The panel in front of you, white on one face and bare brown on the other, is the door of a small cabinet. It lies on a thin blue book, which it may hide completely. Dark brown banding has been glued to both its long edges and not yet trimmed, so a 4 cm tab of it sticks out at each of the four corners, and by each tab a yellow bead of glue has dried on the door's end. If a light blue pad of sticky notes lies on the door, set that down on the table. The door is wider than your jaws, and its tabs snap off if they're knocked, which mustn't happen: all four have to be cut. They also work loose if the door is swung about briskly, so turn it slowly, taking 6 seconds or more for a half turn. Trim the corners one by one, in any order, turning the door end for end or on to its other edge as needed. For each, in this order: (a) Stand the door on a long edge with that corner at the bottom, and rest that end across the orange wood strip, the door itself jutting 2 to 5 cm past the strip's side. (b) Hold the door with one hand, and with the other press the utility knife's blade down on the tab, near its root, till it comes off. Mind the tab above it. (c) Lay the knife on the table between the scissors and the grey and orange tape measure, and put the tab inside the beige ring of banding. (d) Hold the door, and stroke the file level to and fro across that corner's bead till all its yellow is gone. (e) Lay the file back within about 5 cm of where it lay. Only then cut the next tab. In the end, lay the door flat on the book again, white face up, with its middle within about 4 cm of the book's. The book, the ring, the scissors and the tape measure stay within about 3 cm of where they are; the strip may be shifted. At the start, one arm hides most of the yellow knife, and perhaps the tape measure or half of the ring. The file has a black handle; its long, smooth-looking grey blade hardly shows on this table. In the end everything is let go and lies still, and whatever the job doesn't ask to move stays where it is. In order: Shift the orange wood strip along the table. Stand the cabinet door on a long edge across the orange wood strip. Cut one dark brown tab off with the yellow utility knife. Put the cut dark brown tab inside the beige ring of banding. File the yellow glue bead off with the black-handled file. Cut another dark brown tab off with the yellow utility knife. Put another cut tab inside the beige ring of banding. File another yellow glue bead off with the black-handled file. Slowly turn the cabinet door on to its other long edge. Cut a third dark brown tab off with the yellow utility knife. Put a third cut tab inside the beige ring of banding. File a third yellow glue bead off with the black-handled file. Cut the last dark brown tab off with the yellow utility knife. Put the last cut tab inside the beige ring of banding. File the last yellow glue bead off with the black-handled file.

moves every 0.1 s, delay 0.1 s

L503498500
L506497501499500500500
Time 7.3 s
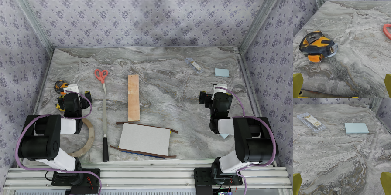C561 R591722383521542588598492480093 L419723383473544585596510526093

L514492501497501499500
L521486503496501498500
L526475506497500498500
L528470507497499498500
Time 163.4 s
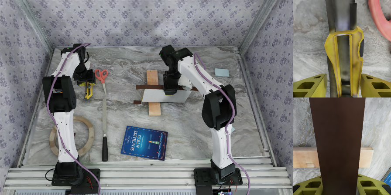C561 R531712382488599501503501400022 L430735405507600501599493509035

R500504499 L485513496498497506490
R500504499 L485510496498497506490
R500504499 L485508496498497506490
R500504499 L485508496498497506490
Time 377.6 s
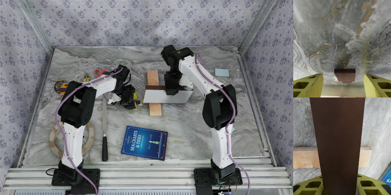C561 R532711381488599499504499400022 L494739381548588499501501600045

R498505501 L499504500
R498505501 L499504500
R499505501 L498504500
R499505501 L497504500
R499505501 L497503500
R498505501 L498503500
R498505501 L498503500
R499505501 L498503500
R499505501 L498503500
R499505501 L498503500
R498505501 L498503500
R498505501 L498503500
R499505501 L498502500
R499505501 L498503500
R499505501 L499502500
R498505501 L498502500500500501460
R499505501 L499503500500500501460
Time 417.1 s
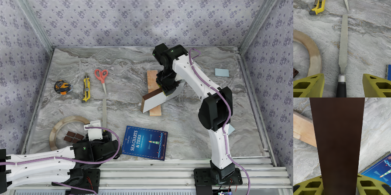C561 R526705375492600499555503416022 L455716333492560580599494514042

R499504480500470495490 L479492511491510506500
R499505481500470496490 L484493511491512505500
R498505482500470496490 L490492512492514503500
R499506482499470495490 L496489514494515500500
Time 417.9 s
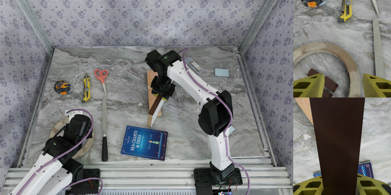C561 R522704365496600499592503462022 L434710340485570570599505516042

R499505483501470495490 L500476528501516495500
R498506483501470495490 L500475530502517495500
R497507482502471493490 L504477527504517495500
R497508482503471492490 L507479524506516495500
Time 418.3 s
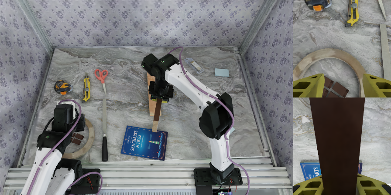C561 R521703361498600500599502485022 L428706345487575565599505514042

R496508482504472491490 L512482519507514496500
R496508483505472491490 L513484517508512496500
R496508484507473490490 L512485515509509496500
R496508484509474489490 L510485514509508496500
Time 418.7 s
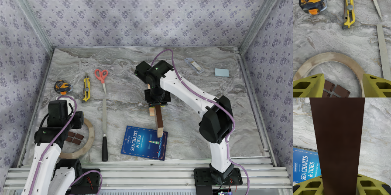C561 R518703354504600503599496513022 L428705346493576565600504507042

R495508485510474489490 L509485514509507497500
R494508486510474489490 L508485514509506497500
R494508488511475489490 L508486513508505497500
R495509489511475489490 L506489510506504497500
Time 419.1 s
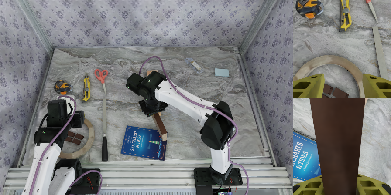C561 R515704347510599512592487538022 L429704348496574567600503503042

R496508489512475488490 L504492507504502498500
R496508489512475488490 L502496503
R495506490513475488490
R495506491513475489490
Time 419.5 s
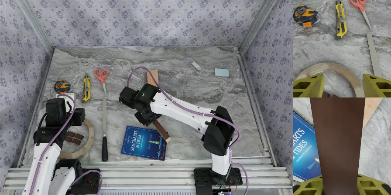C561 R513705339514596523575475561022 L431701350499571571600500501042

R495506491513476489490
R495505492514476488490
R494505492514476488490
R494505492515475488490
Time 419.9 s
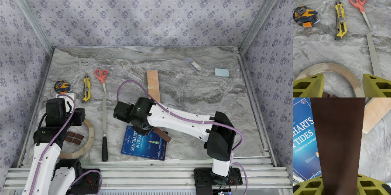C561 R510705334514594533558466574022 L431701350499571571600500501042

R494504493515476488490
R495503493516476488490
R494504495517478489490
R495505495519480490490
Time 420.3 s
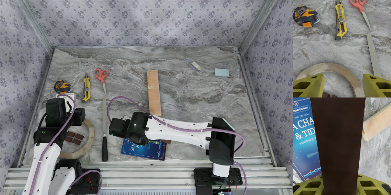C561 R508706327512590543535456582022 L431701350499571571600500501042

R496508496521484490490
R497510497524488491490
R497514498527492492490
R498518500529495492490
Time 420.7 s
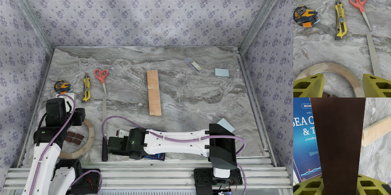C561 R506708321509583555517444581022 L431701350499571571600500501042

R499523502529499493490
R500528505528501493490
R502527508525502494490
R503522509523502495490
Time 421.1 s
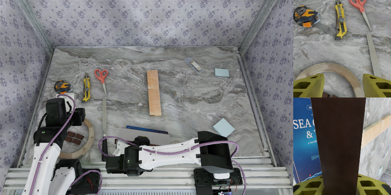C561 R504713318510573568512431572022 L431701350499571571600500501042

R503517510521501496490
R504515510520500495490
R505516509518499494490
R506514509517499493490
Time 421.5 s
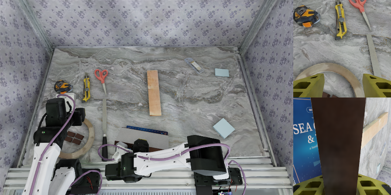C561 R503717317511567574515426565022 L431701350499571571600500501042

R507514509516498493490
R507514509516498493490
R507514509516498493490
R507514509515498493490
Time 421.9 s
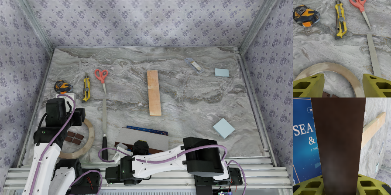C561 R503719317511564576515423562022 L431702350499571571600500501042

R507514509513498493490
R507513509512499493490
R507513509511499493490
R507513509511499493490
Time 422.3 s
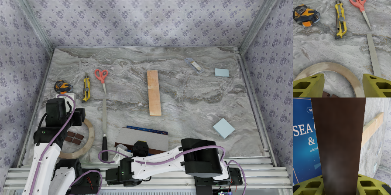C561 R503719317511562578514421560022 L431702350499571570600500501042

R507512509511499494490
R506511508510499494490
R504507505507499497490
R501503503504500499490
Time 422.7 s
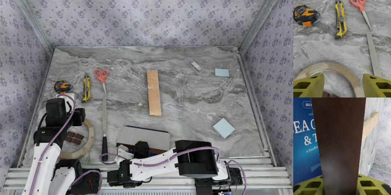C561 R505722319513554583509416553022 L431702350499571570600500501042

R501501501
hold
hold
hold
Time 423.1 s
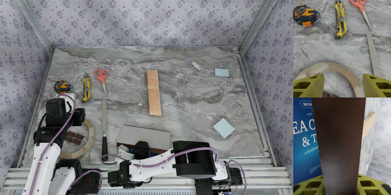C561 R505722319514553584509415552022 L431702350499571570600500501042

R500500500499500500540
R500500500499500500540
R500500500499500499540
R501500500499500499510
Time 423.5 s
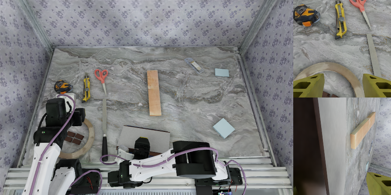C561 R505722319513552584509415552062 L431702350499571570600500501042

R501500500499500499505
hold
hold
hold
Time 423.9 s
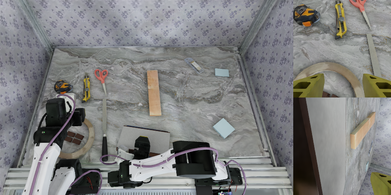C561 R505722319513552584509415552070 L431702350499571570600500501042

R500502498498500500500
R500503498496499500500
R500507496492500500500
R500511494488500501500
R499514491485500502500
R499515490482500503500
